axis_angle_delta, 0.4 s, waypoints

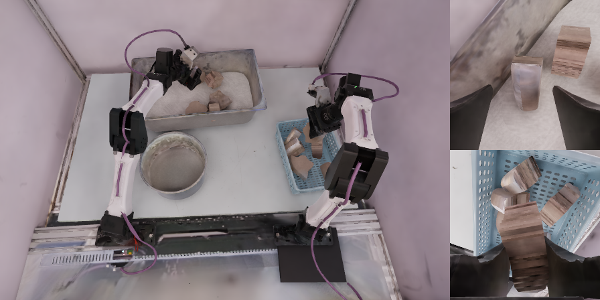R 333 -365 155, 29 24 -93, 39 -92 -12, 38. L 653 100 112, 68 -58 -44, -70 -69 -18, 84. Camera -158 -29 966, 46 -1 -89, -1 -100 1

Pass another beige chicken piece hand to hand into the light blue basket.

right position: 4.4 -0.6 -5.2; rotation: -0.69 -0.13 0.71 9.2; gripper: 2.7
left position: -0.1 0.1 -2.3; rotation: 0.15 0.89 0.43 3.3; gripper: 8.4
